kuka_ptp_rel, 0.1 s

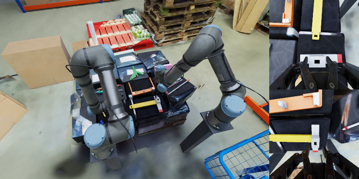R joints -47 -135 -115 -33 104 43, 392 -128 85, -30 1 -95, -2 -100 -1, 52. L joints -83 -143 -139 12 76 92, 381 245 38, 2 -26 -96, -100 -8 0, 72. Camera -264 245 1146, 59 -12 -79, -22 -98 -1

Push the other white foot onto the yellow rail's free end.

L: PTP_REL {A1 -0.07, A2 -0.21, A3 0.10, A4 0.12, A5 0.00, A6 -0.07}
L: GRIP(71.8)
